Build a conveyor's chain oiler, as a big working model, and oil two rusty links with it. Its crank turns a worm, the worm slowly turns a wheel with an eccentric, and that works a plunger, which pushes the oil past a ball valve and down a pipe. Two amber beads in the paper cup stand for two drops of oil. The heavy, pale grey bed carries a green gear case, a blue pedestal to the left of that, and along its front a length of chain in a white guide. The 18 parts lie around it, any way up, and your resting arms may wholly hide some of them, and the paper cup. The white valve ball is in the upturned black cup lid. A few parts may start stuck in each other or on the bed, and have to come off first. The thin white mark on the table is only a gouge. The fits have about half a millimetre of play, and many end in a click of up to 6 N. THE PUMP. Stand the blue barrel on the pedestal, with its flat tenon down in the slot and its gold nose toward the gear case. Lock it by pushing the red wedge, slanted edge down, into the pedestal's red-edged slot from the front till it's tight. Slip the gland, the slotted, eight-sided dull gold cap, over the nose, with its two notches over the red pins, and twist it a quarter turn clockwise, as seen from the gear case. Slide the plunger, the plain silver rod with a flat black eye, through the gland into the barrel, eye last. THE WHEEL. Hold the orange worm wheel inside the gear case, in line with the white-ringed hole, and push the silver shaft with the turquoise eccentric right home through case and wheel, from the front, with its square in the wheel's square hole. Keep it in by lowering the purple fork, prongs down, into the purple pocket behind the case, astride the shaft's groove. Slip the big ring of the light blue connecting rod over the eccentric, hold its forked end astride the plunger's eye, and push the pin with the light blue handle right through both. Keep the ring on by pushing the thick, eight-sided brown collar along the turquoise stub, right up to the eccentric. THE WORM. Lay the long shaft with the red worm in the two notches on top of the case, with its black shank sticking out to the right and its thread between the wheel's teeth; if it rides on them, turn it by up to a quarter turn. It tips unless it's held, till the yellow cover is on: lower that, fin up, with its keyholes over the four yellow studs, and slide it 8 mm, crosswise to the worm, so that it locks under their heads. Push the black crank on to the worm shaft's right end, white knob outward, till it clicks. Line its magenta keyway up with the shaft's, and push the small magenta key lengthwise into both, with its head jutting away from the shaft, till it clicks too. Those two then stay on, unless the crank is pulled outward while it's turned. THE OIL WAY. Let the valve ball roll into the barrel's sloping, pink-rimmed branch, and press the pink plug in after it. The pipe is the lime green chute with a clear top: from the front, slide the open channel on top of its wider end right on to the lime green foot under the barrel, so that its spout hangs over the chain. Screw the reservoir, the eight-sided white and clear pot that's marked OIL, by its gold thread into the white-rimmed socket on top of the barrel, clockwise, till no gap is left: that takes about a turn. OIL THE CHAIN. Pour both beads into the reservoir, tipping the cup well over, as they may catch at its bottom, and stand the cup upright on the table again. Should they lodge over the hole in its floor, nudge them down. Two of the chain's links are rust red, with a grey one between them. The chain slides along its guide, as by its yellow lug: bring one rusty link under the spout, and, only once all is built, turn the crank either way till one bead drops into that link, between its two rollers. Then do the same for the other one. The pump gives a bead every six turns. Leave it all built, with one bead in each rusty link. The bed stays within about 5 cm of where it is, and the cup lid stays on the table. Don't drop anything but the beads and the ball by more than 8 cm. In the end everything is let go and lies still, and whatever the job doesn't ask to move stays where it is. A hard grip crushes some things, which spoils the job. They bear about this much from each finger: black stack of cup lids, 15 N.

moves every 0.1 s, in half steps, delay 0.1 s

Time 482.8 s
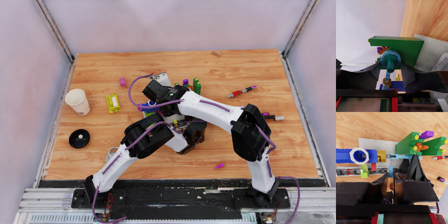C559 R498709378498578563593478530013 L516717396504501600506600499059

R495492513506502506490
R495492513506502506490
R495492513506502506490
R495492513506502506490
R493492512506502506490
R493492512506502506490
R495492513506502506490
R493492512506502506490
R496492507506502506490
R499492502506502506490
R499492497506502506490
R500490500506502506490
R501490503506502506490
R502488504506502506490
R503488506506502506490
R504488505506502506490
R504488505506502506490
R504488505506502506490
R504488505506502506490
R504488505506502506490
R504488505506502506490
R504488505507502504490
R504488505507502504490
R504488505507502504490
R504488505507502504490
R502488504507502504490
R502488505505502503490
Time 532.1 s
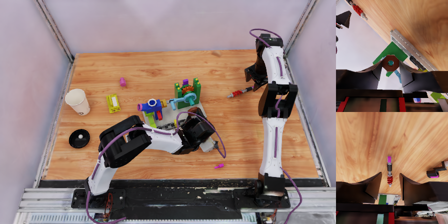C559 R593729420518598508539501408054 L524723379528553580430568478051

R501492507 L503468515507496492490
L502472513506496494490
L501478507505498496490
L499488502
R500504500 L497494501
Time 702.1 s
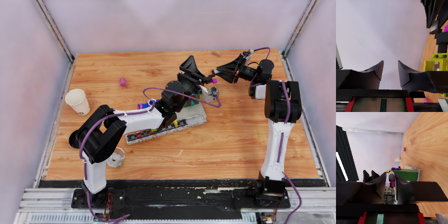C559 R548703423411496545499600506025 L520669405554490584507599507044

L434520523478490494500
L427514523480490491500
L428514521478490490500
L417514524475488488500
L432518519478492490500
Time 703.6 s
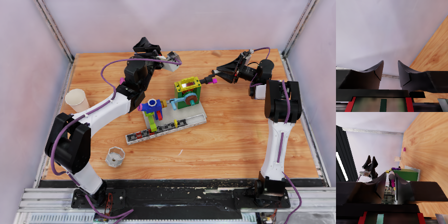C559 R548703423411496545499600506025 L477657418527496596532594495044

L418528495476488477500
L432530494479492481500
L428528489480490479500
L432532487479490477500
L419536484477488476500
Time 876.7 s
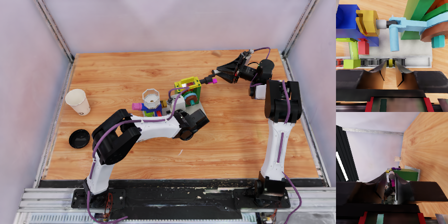C559 R548702422411496545499600506025 L501730374478562576596500527025

L500498500502498501489
L498496503
L496498502
L496498502
L499498502502498501488
L499498502502498501488
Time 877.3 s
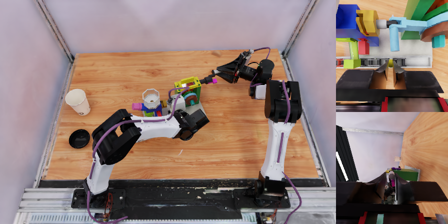C559 R548702422411496545499600506025 L501730374478562576596500527011

L499496502502500501491
L499496502502500501491
L499498502501500503491
L499496502
L498498503
L498498503
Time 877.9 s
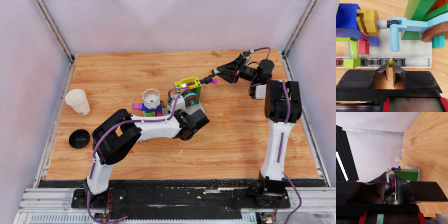C559 R548702422411496545499600506025 L501730374478562576596500528010

hold
L504498500
L509498500
L513498501
L515498502502502501491
L515500502
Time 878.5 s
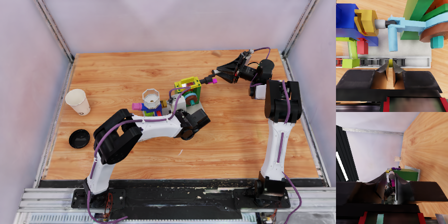C559 R548702422411496545499600506025 L502730374478562575596500529010

L515500502
L513500501
L510500499
L505500498
L505500498
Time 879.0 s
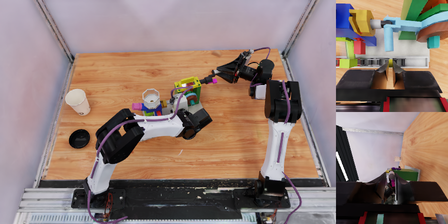C559 R548702422411496545499600506025 L503730374478562575596500529010

L505500498
L505500498
L505500498
L505500498
L505500498
L505500498
L505500498
L504500498
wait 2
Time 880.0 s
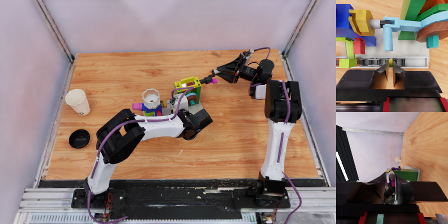C559 R548702422411496545499600506025 L504730374477561576596500528010

hold
R498502499
R497504498
R495508497498502499500
R494510494
R496510495498502499476
R497508498498502499476
R497504498499502497485
R497504498499502497486
R497502498499502497486
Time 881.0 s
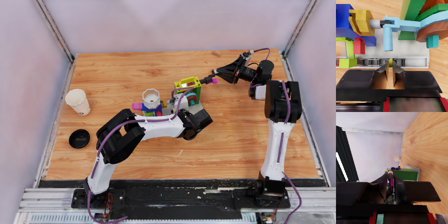C559 R548704422411497545499600505015 L504730374477561576596500528010

R497498498500500500486
R497494498
R497490498
R497490498
R497490498
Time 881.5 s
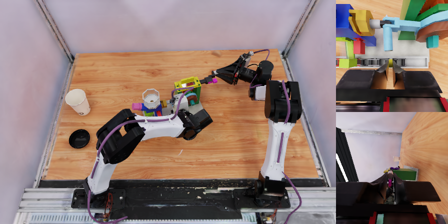C559 R548705422411498546500600504015 L504730374477561576596500528010

R497492498
R497492498
R497494498
R497496498
R497498498
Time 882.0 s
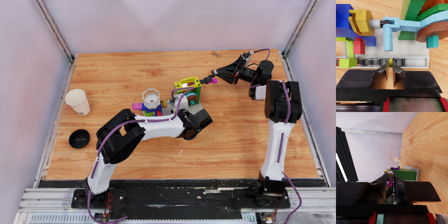C559 R548704422411498546500600505015 L504730374477561576596500528010

hold
hold
hold
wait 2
R494496494498498499490
R491490488499496497490
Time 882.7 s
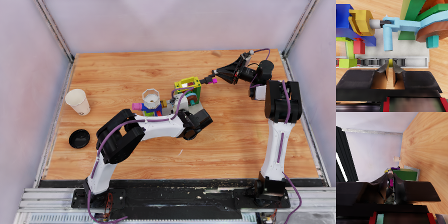C559 R548704422411497546500600505015 L504730374477561576596500528010

R495480481
R498472478
R503472467
R505478459497494498490
R508490449497494498490
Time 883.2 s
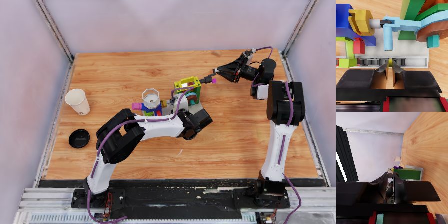C559 R549699420412497547500600506015 L504730374477561576596500528010

R510498446497494498490
R511514444498492499490
R510526446501492498490
R509540452501492498490
R507550458501492498490
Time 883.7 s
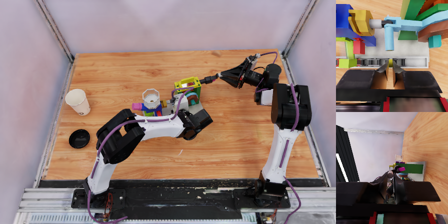C559 R551698412412498548500600504015 L504730374477561576596500528010

R503560474501492498490
R499568486501492498490
R495574502498490499490
R490584513494492499490
R483576530494494499490
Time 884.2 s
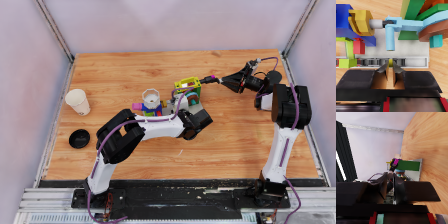C559 R552703408412497547500600507015 L504730374477561576596500528010

R477560545497496498490
R474532554
R473514560
R471492559
R471476559
